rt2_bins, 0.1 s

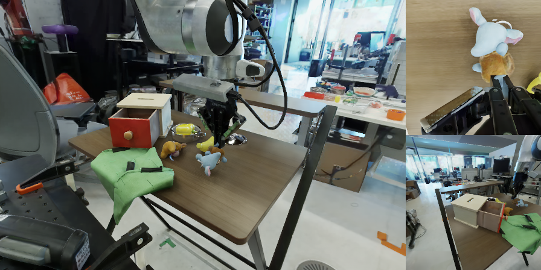R 655 -4 67, 3 1 -100, -10 100 0, 9. Camera 239 -348 323, 66 64 -40, 71 -71 3

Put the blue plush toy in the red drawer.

0 127 131 142 127 128 119 255
